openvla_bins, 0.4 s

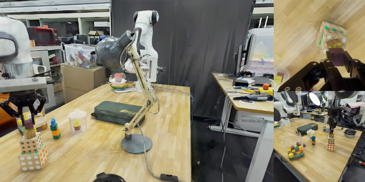R -397 112 587, -3 95 30, -87 12 -48, 25. Camera 479, 2 -95 -31

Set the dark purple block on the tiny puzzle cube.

128 132 129 128 128 128 0
